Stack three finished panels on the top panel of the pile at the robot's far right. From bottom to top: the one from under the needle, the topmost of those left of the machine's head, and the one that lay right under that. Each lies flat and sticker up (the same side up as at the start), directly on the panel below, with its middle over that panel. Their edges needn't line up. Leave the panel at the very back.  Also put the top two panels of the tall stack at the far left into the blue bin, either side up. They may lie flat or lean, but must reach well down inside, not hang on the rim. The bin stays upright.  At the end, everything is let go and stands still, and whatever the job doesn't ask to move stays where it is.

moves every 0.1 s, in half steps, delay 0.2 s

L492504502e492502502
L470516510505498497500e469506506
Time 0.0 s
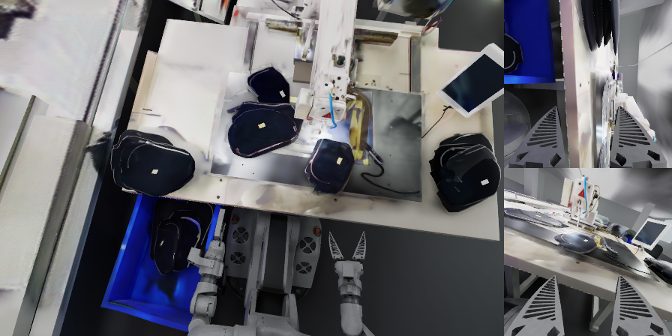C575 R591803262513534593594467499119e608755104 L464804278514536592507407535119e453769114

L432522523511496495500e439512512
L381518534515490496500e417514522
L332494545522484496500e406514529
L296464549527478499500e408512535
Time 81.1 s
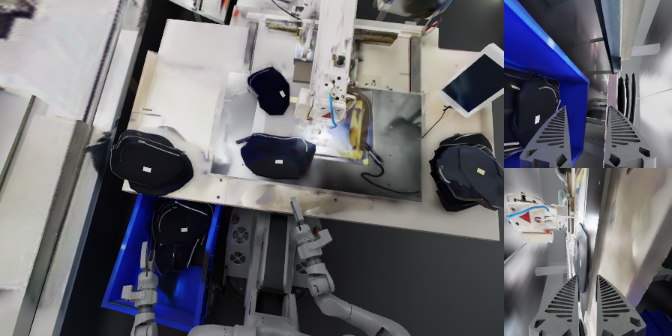C575 R537804295477527594507596474036e615793158 L378831247484537591494407537084e437757111

R499504498
R499504498
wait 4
R495472520491500496500
R489444542482500495500
R483424567491500498500
R480438578499500498500
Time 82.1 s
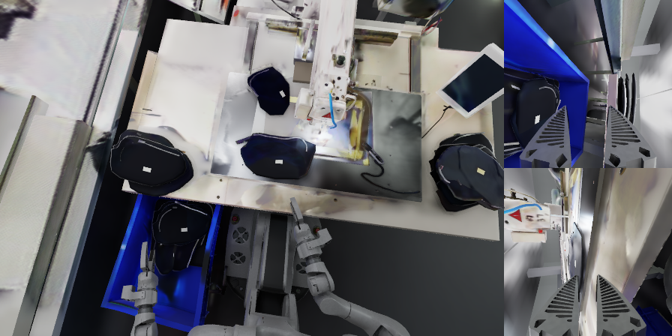C575 R537805296478535591509594466036e613794162 L378831247484537591494407537084e437757111

R487462559
R485474558500500500500
R484488562
R486486562
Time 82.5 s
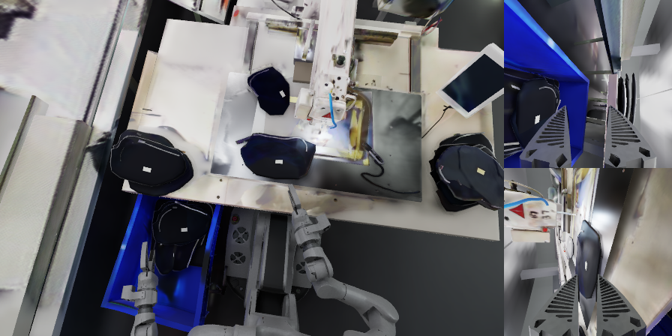C575 R534797308478539590510592462036e606799179 L378831247484537591494407537084e437757111

R492486538
R492486531502498499500e503486541
R492490533e506484544
R499486535501500498500
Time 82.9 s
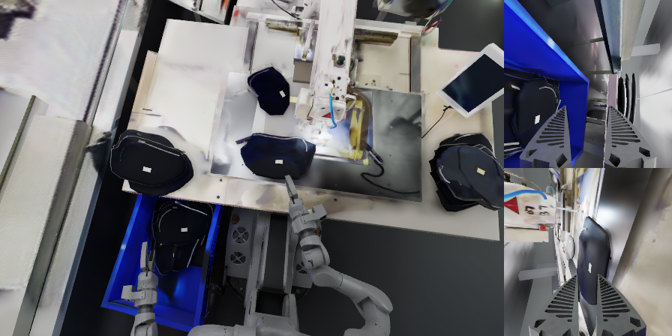C575 R531796317478540589510592461036e602799188 L378831247484537591494407537084e437757111

R497490528
R493494521
R492496517e506484529
R492494515e513480532
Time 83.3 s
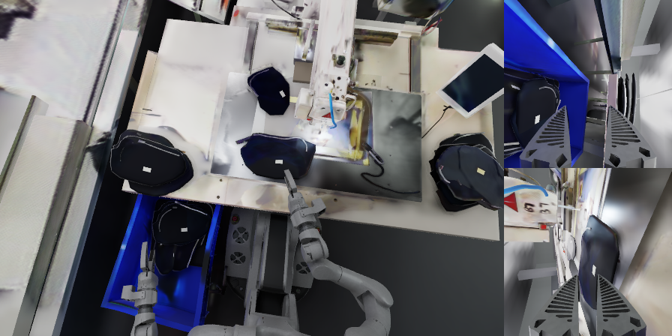C575 R531796322478540589510592461036e603797194 L378831247484537591494407537084e437757111

R503486520
R503488518500502500500
R498494515
R497494511e510482522
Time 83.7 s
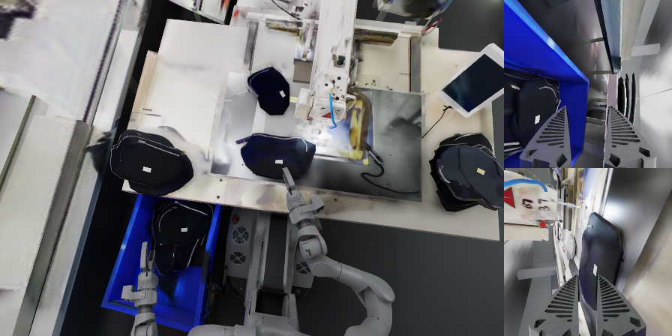C575 R529796325478540589511591461036e604795198 L378831247484537591494407537084e437757111

R498496507e515484517
R506486509
R501490504
R501492502
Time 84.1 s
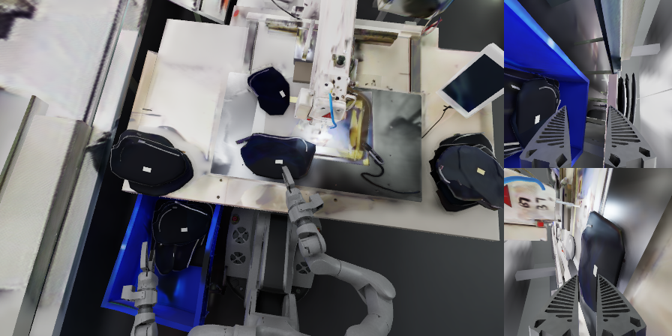C575 R529796326478541588510591460036e604793201 L378831247484537591494407537084e437757111

R501492502
R501496502
hold
hold
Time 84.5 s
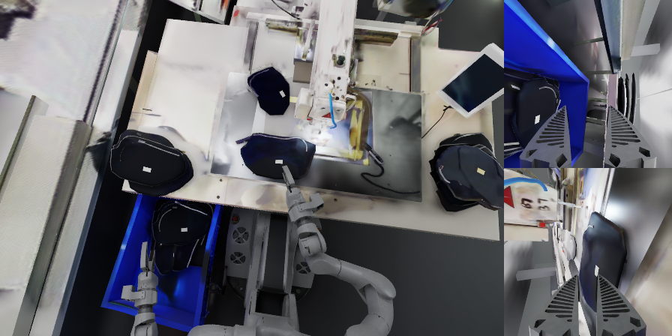C575 R529795326478541589510591461036e604793201 L378831247484537591494407537084e437757111

hold
R494508524
R488518547496500499500
R486522556493500498500
R485516558
R488516549498500499500e489482536
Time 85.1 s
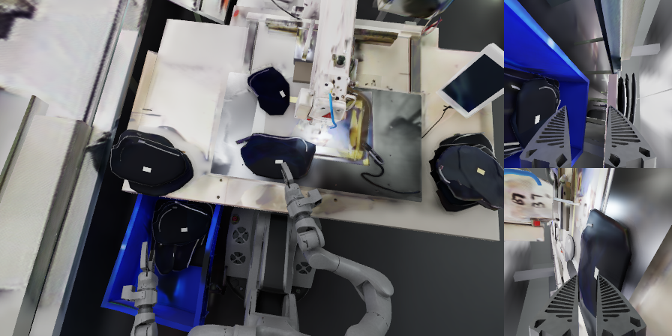C575 R528798331479542588510591459036e603793204 L378831247484537591494407537084e437757111

R491518536e498480532
R498514523
R501518512
R498526501
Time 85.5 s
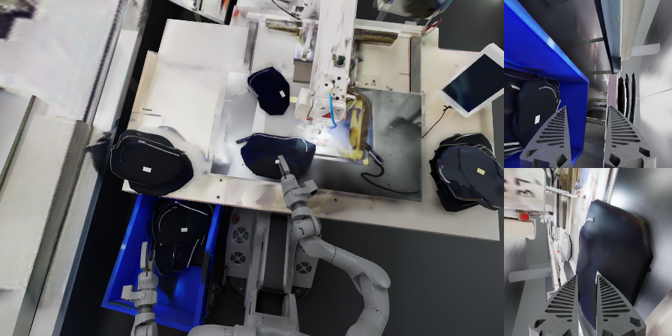C575 R526802340479545587511589457036e600791211 L378831247484537591494407537084e437757111

R497534497
R497532490e510496497
R500526484e515492500
R506522459494498500500
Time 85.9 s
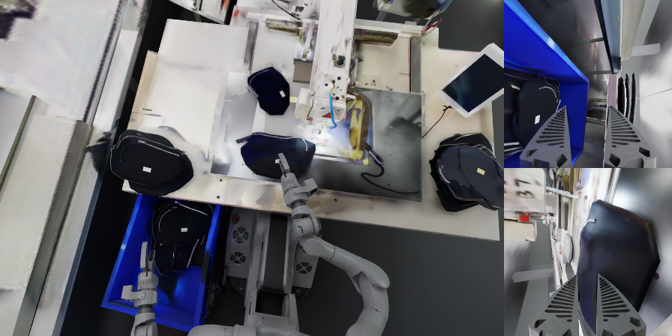C575 R526803342479542588511591459036e600791210 L378831247484537591494407537084e437757111

R512524437494498500500
R517526425
R516524423
R517522425496500499500
